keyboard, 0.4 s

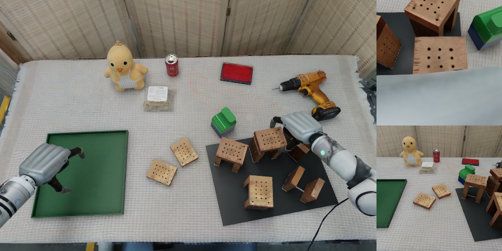R 267 777 302, -58 81 -10, -17 0 99, 67, tips -21 85 135, -29 141 150, -37 81 95, -41 87 70, -53 92 57. L -333 702 176, 33 94 -8, 23 0 97, 85, tips 0 75 139, 12 150 148, 23 82 97, 37 84 82, 59 86 88. Camera 902, -2 91 41, 100 2 0

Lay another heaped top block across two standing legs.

R> d1 f12 s1 x45 L> z5
